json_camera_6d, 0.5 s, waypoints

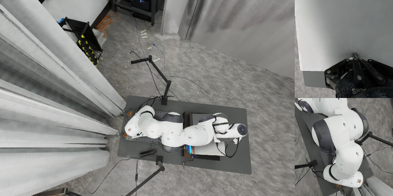R 580 296 1210, 1 30 95, 4 -95 30, 0. Camera 2228, 0 -31 -95
{"arm": {"position": [0.580, 0.296, 1.210], "rotation": [-0.999, -0.032, 0.017, 0.036, -0.953, 0.302], "gripper": 0.000}}

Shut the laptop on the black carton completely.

{"arm": {"position": [0.581, 0.299, 1.219], "rotation": [-0.999, -0.031, 0.016, 0.034, -0.952, 0.305], "gripper": 0.000}}
